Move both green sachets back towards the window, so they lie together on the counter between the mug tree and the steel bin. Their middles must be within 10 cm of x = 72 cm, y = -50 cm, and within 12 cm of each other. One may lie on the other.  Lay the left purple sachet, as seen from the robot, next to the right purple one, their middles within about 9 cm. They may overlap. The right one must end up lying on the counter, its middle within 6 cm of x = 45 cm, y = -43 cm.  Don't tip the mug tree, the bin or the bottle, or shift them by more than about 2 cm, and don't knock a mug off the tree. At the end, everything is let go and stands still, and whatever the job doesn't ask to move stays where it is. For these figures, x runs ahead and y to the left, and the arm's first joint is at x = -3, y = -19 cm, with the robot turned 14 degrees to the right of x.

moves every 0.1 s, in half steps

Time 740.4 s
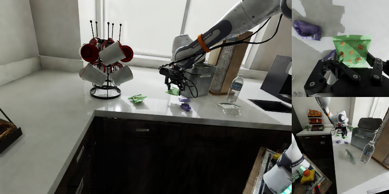C524 R556587464511598515423499564079e615468371

R505474475
R507492479
R505498481
R504498485
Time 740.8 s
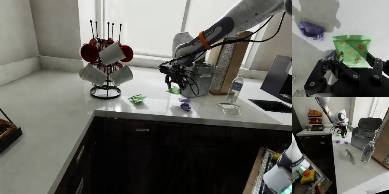C524 R556585462512598514423500564079e616467370

R503496490
R503494494
R502494498
R502496500
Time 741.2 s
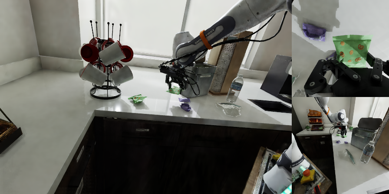C524 R556585461512598513423501564079e616467369

hold
hold
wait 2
R481502521
R463502540
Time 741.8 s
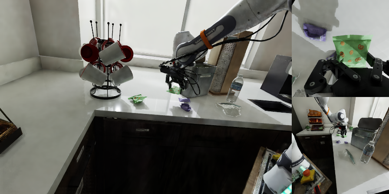C524 R556584461511599513423500563079e616467369

R430502577
R402504609
R379512632
R367522648
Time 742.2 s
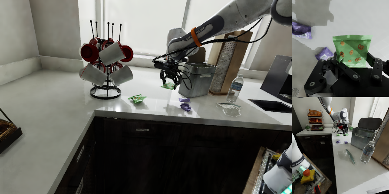C524 R545581471510599513423500563079e610474375

R371544645
R379564642
R410582610
R438590579
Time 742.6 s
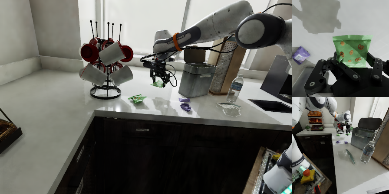C524 R531587486511599513423501563079e598491386

R463586552
R477576536
R484550527
R487530522
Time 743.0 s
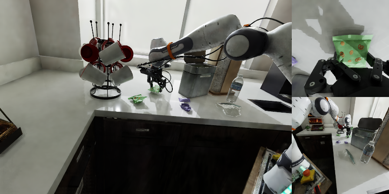C524 R529597489513598512422502563079e595501391

R489518520503502504514
R490512518503502504510
R490512518502502502510
R490514516502502502505
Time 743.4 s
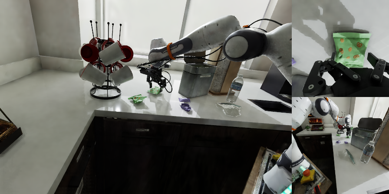C524 R528597490512598513423501563089e595501391

R492486515
R495458511
R499412492504488499500
R504374469503472495500
